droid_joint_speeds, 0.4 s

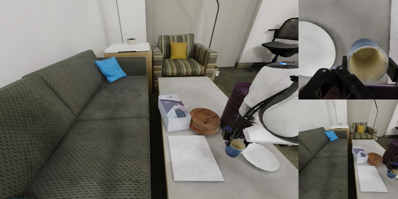R joints 9 66 -2 -110 -5 178 30, 514 69 94, 1 -2 -100, 32 95 -2, 64. Camera 264 472 547, 82 -13 -55, -17 -98 -3

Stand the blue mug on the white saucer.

[-0.27, 0.00, -0.01, -0.08, -0.08, 0.09, -0.17, 0.74]
